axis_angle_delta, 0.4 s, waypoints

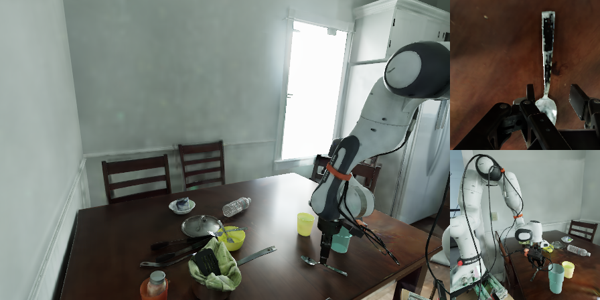R 331 -260 47, 0 0 -100, -20 98 0, 44. Camera 190 546 622, 59 -77 -24, -79 -61 3

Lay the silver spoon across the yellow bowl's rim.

position: 0.0 -0.1 -2.8; rotation: -0.04 -0.05 1.00 0.5; gripper: 4.4
